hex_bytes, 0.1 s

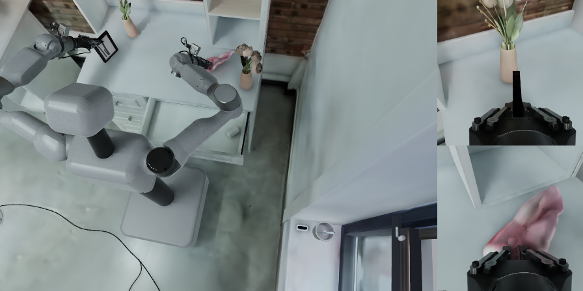R -141 1371 970, 38 76 52, 81 0 -58, 11. L -707 1250 1049, 45 67 59, 80 0 -60, 13. Camera 1764, -7 94 34, 100 7 0

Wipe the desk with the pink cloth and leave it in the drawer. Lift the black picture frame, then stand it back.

7767327907FA8027FDFFF800800800800800800FFF
